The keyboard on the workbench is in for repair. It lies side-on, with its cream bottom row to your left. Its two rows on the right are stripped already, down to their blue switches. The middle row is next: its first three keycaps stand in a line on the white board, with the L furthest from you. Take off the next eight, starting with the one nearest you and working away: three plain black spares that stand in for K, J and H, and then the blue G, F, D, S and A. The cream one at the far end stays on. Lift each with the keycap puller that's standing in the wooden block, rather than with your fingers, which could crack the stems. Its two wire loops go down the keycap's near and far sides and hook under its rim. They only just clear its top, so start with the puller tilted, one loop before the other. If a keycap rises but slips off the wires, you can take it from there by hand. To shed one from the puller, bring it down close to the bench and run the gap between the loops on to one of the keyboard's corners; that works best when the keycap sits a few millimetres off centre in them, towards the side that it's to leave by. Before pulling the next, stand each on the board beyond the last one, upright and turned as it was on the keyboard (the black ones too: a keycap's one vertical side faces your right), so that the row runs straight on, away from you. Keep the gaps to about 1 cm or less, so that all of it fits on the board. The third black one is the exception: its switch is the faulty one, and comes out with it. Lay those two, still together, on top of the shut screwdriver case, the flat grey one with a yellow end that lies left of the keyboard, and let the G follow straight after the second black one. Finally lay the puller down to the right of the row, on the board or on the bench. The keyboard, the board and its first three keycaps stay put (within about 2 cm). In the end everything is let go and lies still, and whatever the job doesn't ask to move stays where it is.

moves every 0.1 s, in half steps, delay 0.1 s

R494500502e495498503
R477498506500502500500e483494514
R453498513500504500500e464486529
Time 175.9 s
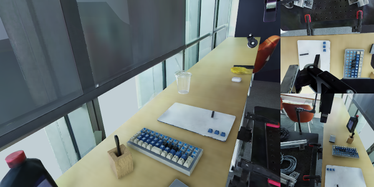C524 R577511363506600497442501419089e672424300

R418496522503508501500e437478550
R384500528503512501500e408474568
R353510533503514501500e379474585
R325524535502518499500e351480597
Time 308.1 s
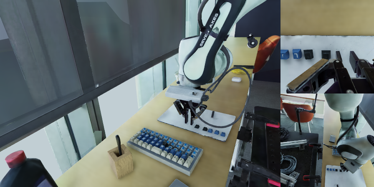C524 R543609405501600498419502559022e595456353

R509508496
R513506494
R518504490
R521502488
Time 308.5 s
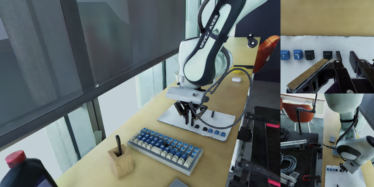C524 R544610404501600498419502559022e595456353

R519500489
R516498491505502504500
R511494495505502504500
R509494496505502504500
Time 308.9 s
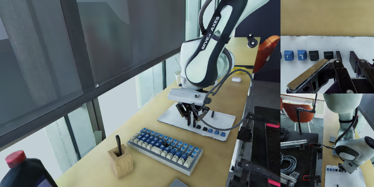C524 R545611403502600498419503559022e595456353

R507492495505502504500
R507492495505502504500
R508492494
R505494494
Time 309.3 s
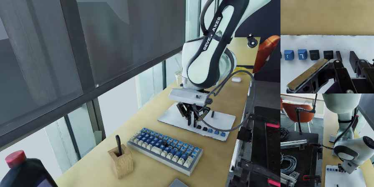C524 R546610404501600500419501559022e596455353

R501494494
R498496497
R496500498
hold
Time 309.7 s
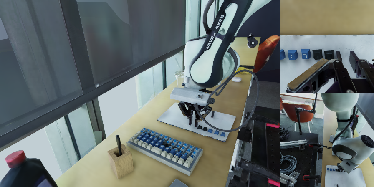C524 R547609403500600500420500560022e596454352

R498504501
R499504503
R499504503
R499504503
R499504503
R499504503
R499504503
R499504503
R499504503
R499504503
R499504503
R499502503
R498502504
R498500504
R498500504
R496494505500500500506
R495486506500500500506
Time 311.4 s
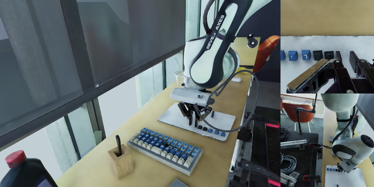C524 R547610403500600500420500559023e596454352

R495474506500500500505
R498462504
R501444502
R505430497
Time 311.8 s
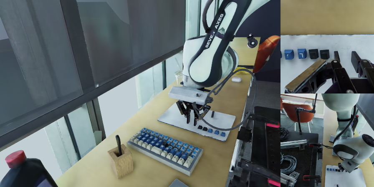C524 R545608404499600501420498559028e597454352

R495434482496494498500
R486442466495486496500
R468450447495474496500
R453454435497464495500
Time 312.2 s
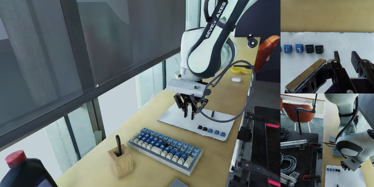C524 R542601405498600502418498557028e598450350

R455460438495466496500
R451458439495462496500
R448456441495460496500
R453460449495462496500
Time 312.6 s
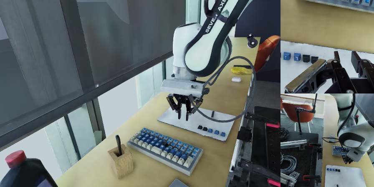C524 R534597397499600502410498543028e598448346

R448458446495460496500
R444456443497458495500
R452460448497462495500
R448458446497460495500
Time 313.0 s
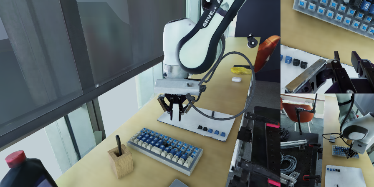C524 R525593390499600502404498526028e597448344

R444458443495458496500
R452460451495462496500
R448460448498460497500
R446458445498456497500
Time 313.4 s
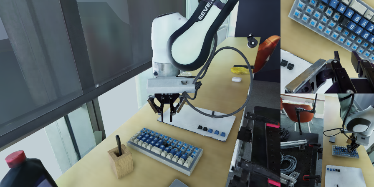C524 R515588384498600501400498509028e596448341

R453464449497460495500
R448462446497460495500
R444462446497458495500
R448468453498462494500
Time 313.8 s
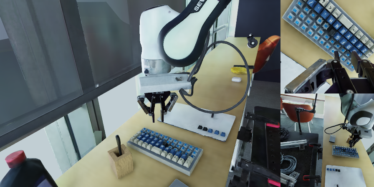C524 R507583377498600501400498491028e595448339

R443470449498460494500
R438472448498456494500
R446478452497460495500
R439478450497460495500
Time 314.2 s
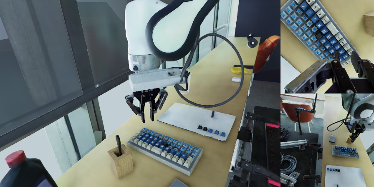C524 R498578370498600501404498473028e593449338

R436476449497458495500
R441478453498460494500
R442486450498466494500
R447494454498472494500
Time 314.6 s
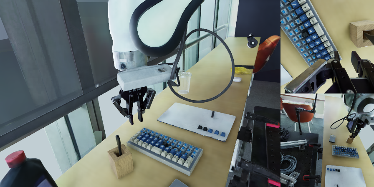C524 R489574364498600501410499457028e591451337

R451502456497478495500
R458504463497482495500
R470504474497486495500
R477506477498488494500
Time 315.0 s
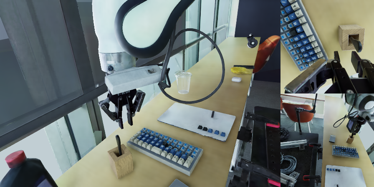C524 R481574359498600501414499450028e587455335

R481506479498490494500
R481506476499492496500
R483504475498492497500
R486504476497494495500
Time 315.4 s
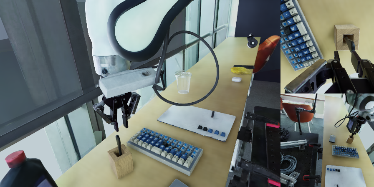C524 R478575357498600501415499448028e585458335

R486504476498494494500
R487504477498494494500
R491502480498494494500
R496502481499496496500
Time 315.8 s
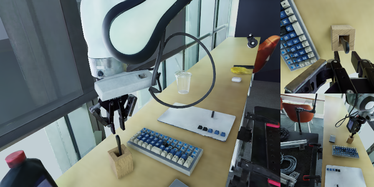C524 R476576356498600500415499447028e584460335

R500500486499496496500
R503498486499496496500
R503498486499496496500
R503498486499496496500
R504498488
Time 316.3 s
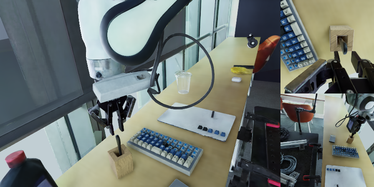C524 R475576355499600500416499447028e583461334

R503500493
hold
hold
hold
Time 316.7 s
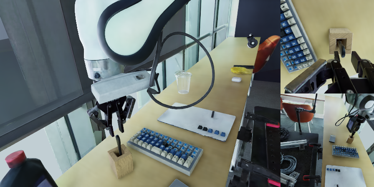C524 R476576353500600500416500446028e583461334

hold
hold
hold
hold
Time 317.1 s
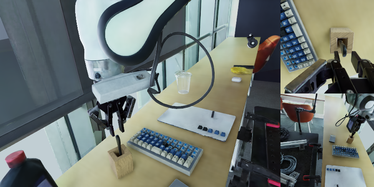C524 R476576354500600501416500445028e583461334

hold
R498510494501504502505
R497522492505506504505
R497536492505506504500
R494544495503506505500
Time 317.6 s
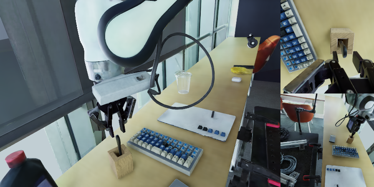C524 R476577354501600501416501445033e583462333

R496546498503506505500
R494540502503506505500
R495532503503506505500
R492524503503506505500
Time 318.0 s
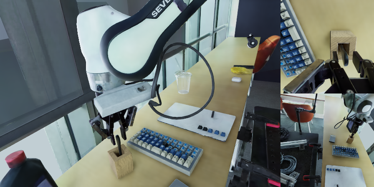C524 R476584353501600502416502446033e581464333

R492520503503506508500
R489520502503506508500
R492522503503504505500
R494522502503504505500
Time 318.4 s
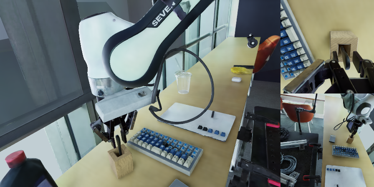C524 R476586353500600502416501446033e580466333

R494516502503504505500
R491510501503504505500
R492504503503504505500
R491502504503504505500
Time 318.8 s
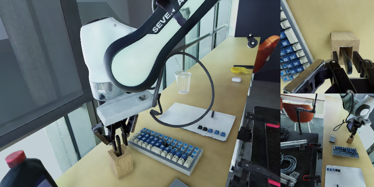C524 R476588353501600502416501446033e580467333

R491502504503504505500
R491502504503504505500
R494502502503504505500
R496502501
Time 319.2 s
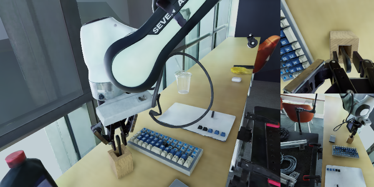C524 R475588354499600503415500447033e580467333

hold
hold
R504500499
R504500499
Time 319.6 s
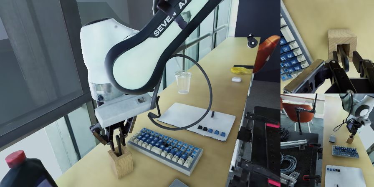C524 R475588353498600503415500447033e580467333

R506500498
R506500498
R504498499
R504496499
R503496501
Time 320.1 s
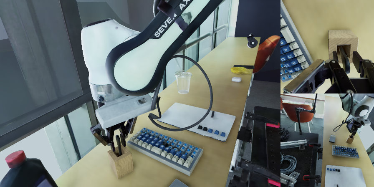C524 R475589353498600503415500447033e580467333

R503496501
R503496501
R503496501
R502496499
R502496499
R502496499
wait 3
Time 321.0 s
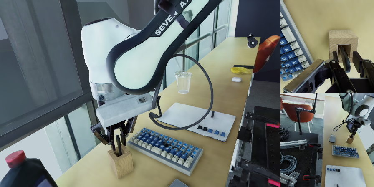C524 R475588353498600503415500447033e580466333

hold
hold
R500500500499500498467
R500500500499500498467
R500500500499500498469
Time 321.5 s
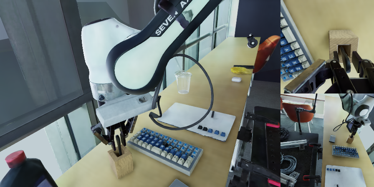C524 R475588353498600503415500447026e580466333

R500500500499500498479
R500500500499500498488
R500500500499500498492
R500500500499500498492
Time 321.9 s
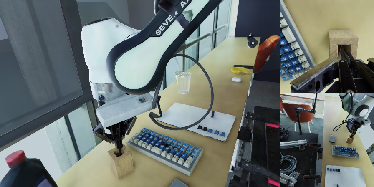C524 R475588353498600503415500447008e580466333

R500500500499500498493
hold
hold
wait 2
R499490498
